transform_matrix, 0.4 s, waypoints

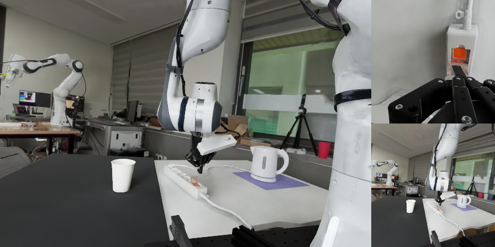R 501 70 104, 35 -18 -92, -16 95 -25, 0. Camera -168 338 311, 96 -27 -4, -27 -96 10
matrix: -0.922 -0.165 0.351 0.501 -0.240 0.953 -0.183 0.070 -0.305 -0.253 -0.918 0.104; gripper: 0.000

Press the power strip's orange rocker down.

matrix: -0.925 -0.145 0.351 0.509 -0.214 0.962 -0.169 0.072 -0.314 -0.231 -0.921 0.108
